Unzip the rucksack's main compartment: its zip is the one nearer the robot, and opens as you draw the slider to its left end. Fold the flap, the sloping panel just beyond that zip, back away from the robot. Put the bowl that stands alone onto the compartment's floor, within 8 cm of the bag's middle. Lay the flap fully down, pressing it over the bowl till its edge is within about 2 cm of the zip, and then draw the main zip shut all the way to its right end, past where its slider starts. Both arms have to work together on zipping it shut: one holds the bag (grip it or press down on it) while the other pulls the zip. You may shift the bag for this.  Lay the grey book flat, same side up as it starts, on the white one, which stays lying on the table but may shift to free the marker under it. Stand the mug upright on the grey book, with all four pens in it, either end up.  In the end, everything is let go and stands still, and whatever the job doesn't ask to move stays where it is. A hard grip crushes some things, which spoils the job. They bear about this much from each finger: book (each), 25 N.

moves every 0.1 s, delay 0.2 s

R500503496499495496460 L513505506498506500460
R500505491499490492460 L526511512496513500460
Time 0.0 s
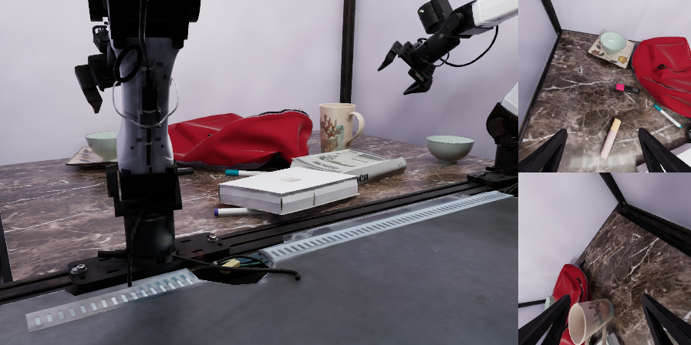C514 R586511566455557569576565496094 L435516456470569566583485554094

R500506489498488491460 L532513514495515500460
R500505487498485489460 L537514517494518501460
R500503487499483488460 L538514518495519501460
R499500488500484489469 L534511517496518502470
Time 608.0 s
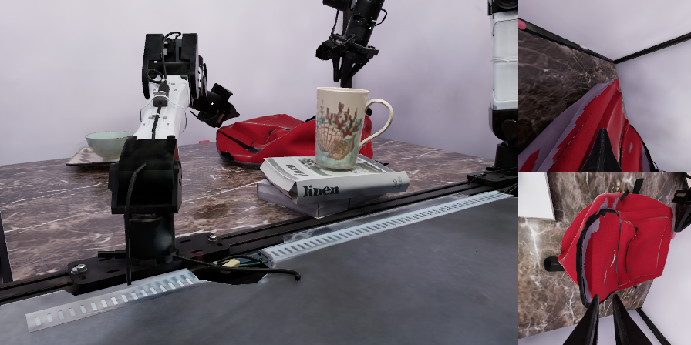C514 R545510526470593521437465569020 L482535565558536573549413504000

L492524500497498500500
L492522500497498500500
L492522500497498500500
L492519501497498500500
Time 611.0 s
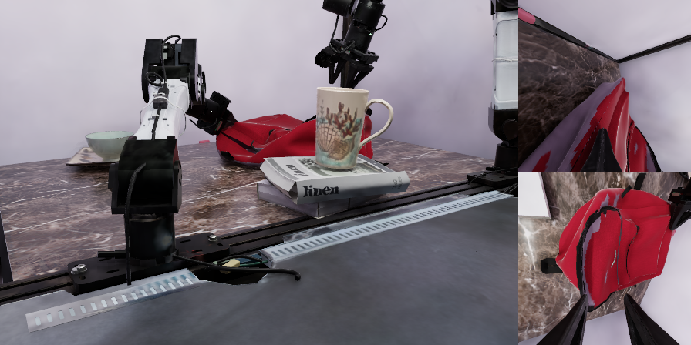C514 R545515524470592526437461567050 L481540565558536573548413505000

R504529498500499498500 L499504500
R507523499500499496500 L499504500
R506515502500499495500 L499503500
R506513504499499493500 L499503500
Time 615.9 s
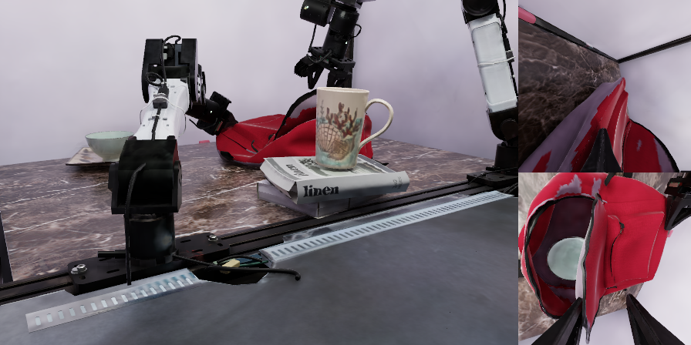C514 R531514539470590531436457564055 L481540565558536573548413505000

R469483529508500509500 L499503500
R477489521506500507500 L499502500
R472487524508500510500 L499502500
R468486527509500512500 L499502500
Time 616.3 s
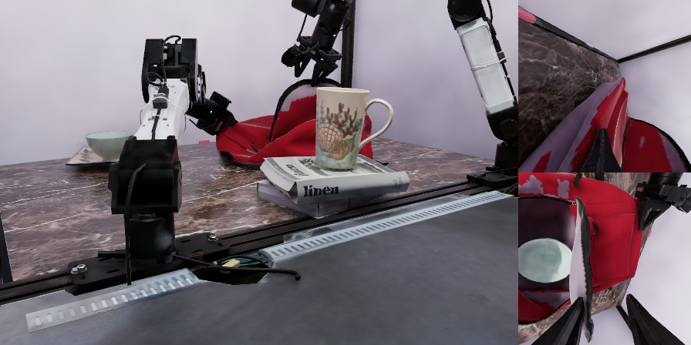C514 R525511546466587535438451562055 L481540565558536573548413505000

R470486524509500511500 L499502500
R467487527510500513500 L499502500
R465487529510500514500 L499502500
R463489532511500515500 L499502500
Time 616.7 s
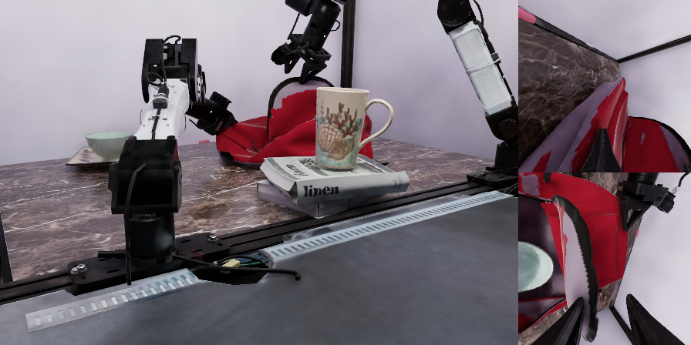C514 R519509552461583540442444559055 L481540565558536573548413505000

R461491534511501516500 L499502500
R474503525507501510500 L499502500
R485513517504501505500 L499503500
R491509510502501503500 L499502500
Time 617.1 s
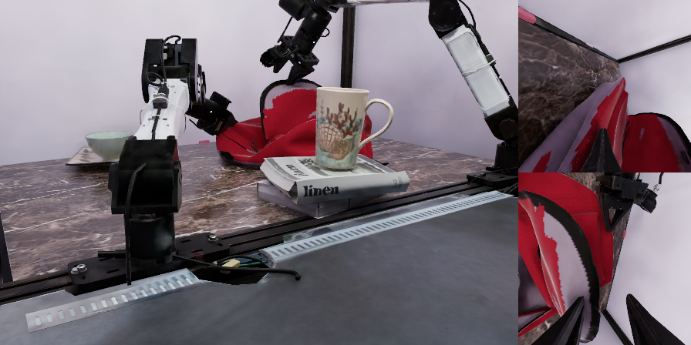C514 R510511560454576546447435554055 L481540565558536573548413505000

R494506506 L499502500
R507507495497501497500 L499502500
R520507485494501492500 L499502500
R526507481492502489500 L499502500
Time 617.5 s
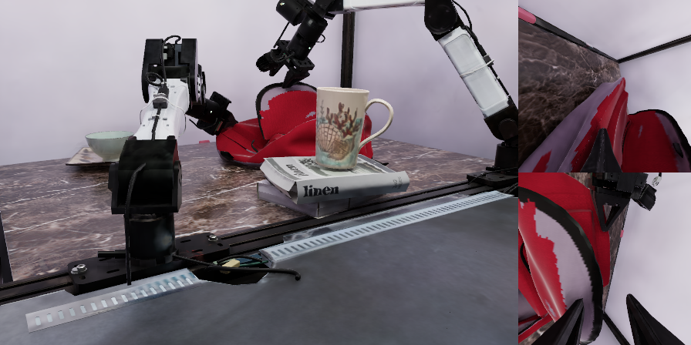C514 R510513561455576546447435555055 L481540565558536573548413505000

R533501473490502488500 L499502500
R537491469489503489500 L499502500
R532484471491503493500 L499502500
R529473465490502496500 L499502500
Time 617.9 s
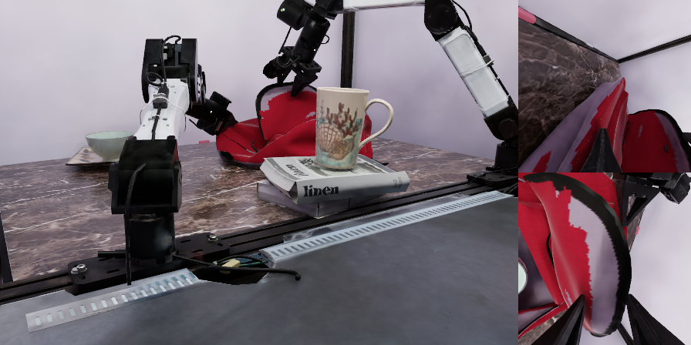C514 R517517558466585541440447559055 L481540565558536573548413505000

R527467460489500498500 L499502500
R520466458488499501500 L499502500
R515469460488498504500 L499502500
R511475466490499506500 L499502500
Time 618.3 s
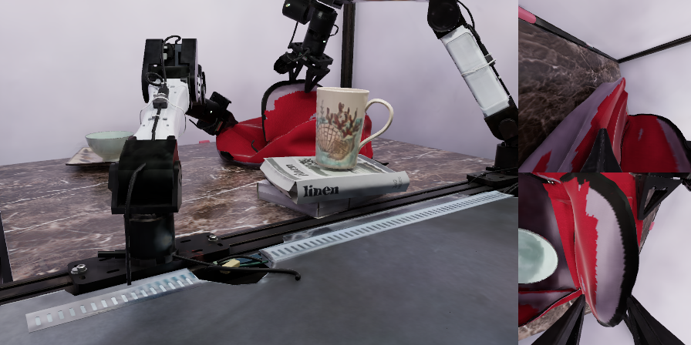C514 R525513552473590535437456564055 L481540565558536573548413505000

R510482471491499505500 L499502500
R509488475492500504500 L499502500
R509495477493499502500 L499502500
R509499478493500501500 L499502500
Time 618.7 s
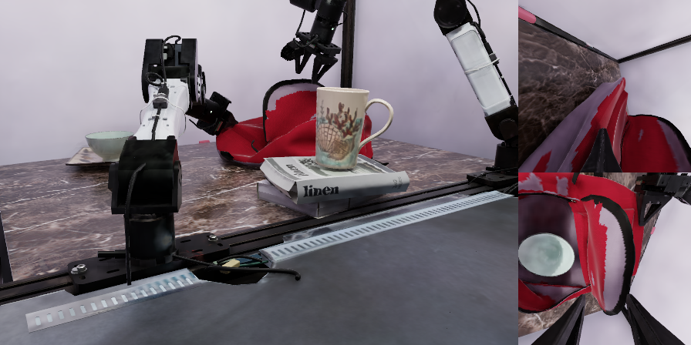C514 R528508546470591529438458566055 L481540565558536573548413505000

R509498479493500501500 L499502500
R508496480493500502500 L499502500
R508494480494500502500 L499502500
R507493482495500503500 L499502500
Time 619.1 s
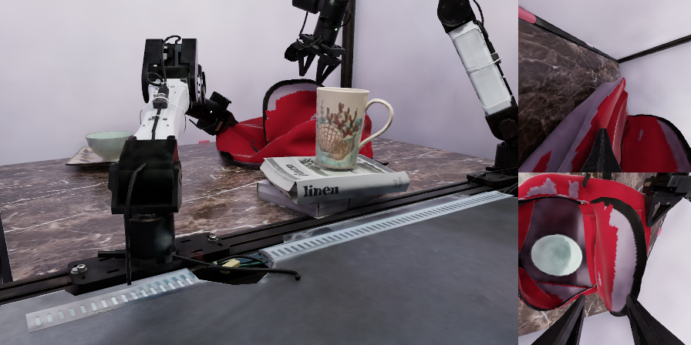C514 R530510544472593525437463568055 L481540565558536573548413505000

R505493484496500503500 L499502500
R503492486496500503500 L499502500
R502492487497500503500 L499502500
R502492487497500503500 L499502500
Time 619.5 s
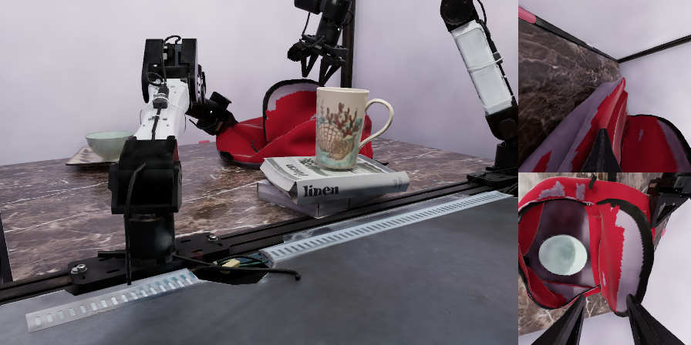C514 R531510543473593523436464568055 L481540565558536573548413505000

R501492488497500504500 L499502500
R501492489497500503500 L499502500
R500495491498500502500 L499502500
R499498495 L499502500
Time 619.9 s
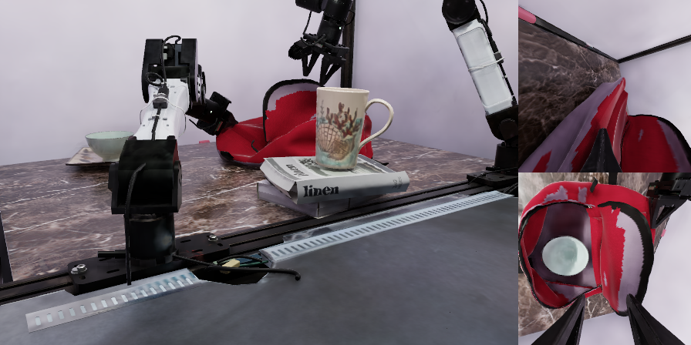C514 R532509541471593522437464569055 L481540565558536573548413505000

R499501498 L499502500
L499502500
L499502500
L499502500
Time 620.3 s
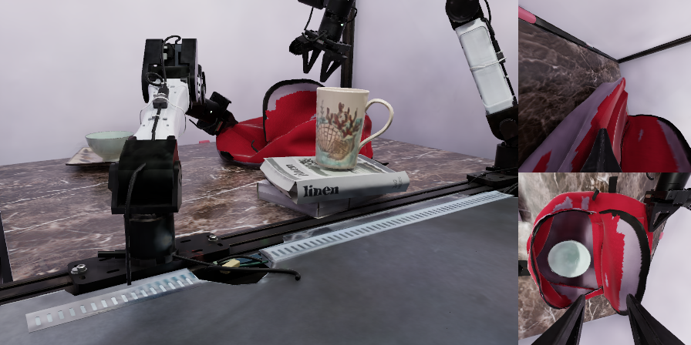C514 R532508539470593521438464570055 L481540565558536573548413505000

L499502500
L499502500
L499502500
L499502500
L499502500
L499502500
L499502500
R484503502500501508460 L499502500
R469506502499502515460 L499502500
R465507502499502517460 L499502500
R477513497497503519483 L499502500
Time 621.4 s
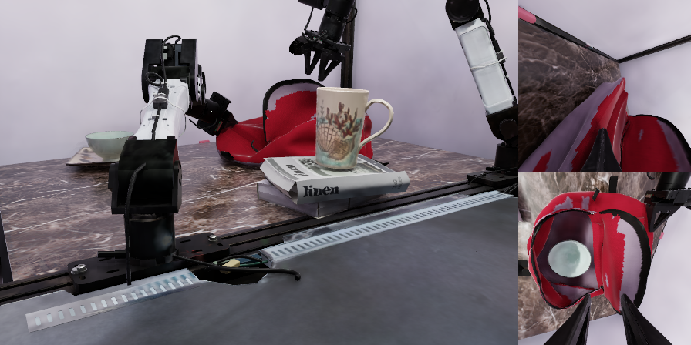C514 R530509540468593520439464570017 L481540565558536573548413505000

R490518493496503520493 L499502500
R498517491495503519500 L499502500
R496514496497502516500 L499502500
R490515502498500513500 L499502500
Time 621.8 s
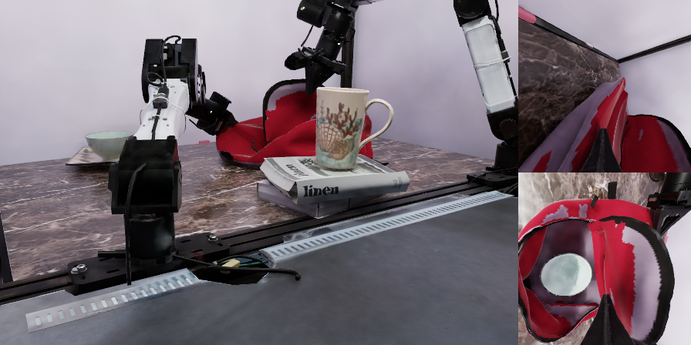C514 R530522535461591515444463574000 L481540565558536573548413505000

R492517504499500509500 L499502500
R497527505498500505500 L499502500
R498531506498500503500 L499502500
R497525506498500503500 L499502500
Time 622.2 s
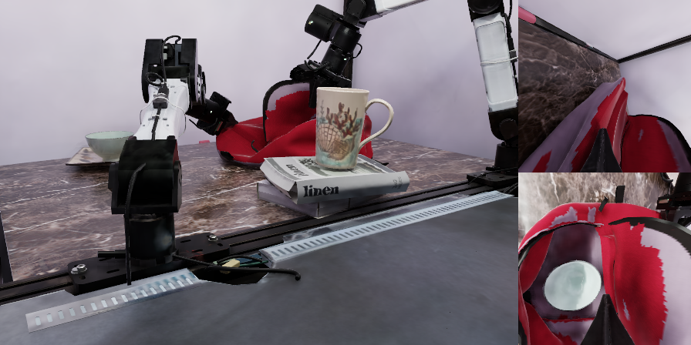C514 R530528534457590513445463575000 L481540565558536573548413505000

R498528506498500502500 L499502500
R500534506497500500500 L499502500
R502539505497500498500 L499502500
R503540505498500497500 L499502500
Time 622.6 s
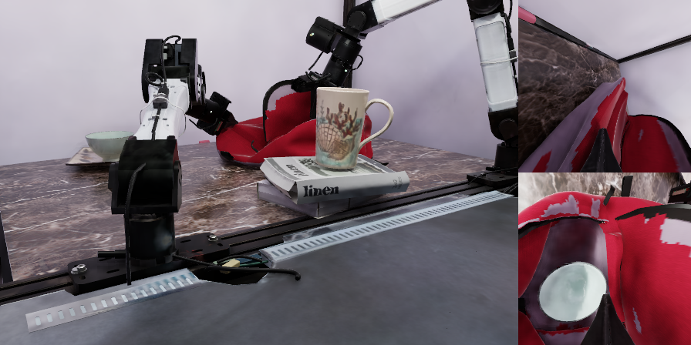C514 R531536534458590511445465576000 L481540565558536573548413505000

R500534506 L499502500
R497529507 L499502500
R496527509 L499502500
R496526510 L499502500
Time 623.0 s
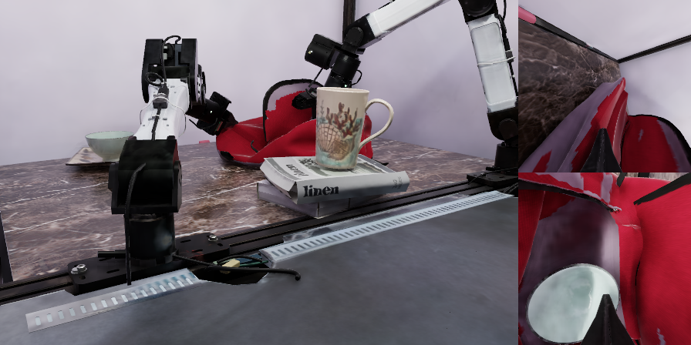C514 R532544534461592510444468577000 L481540565558536573548413505000

R498521509 L499502500
R498515509502501502500 L499502500
R497511510503501502500 L499502500
R497510510503501502500 L499502500
